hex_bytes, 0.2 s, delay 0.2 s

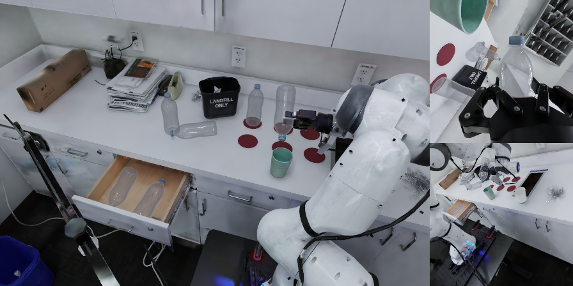R 266 667 814, -98 0 22, -11 -87 -48, 69. Camera 893, 0 70 71, 100 0 0

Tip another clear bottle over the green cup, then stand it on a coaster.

6A47A07EC7D7720B77A92
